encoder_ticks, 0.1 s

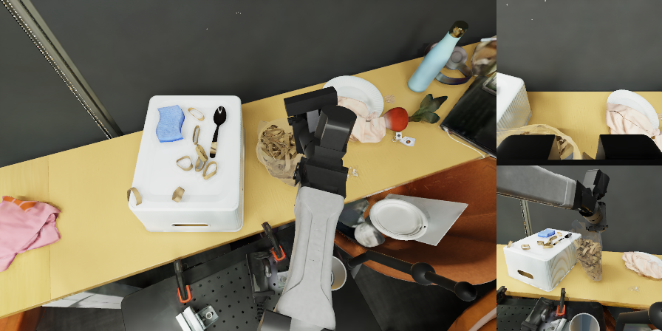R joints -25 106 92 -12 -18 -21, 510 -192 260, 91 -7 -42, 1 -98 20, 7. Camera 150 0 827, 45 -7 -89, -15 -99 0
1768,3253,3096,1911,1842,1810,7

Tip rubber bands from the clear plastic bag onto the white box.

1768,3255,3096,1907,1842,1804,0
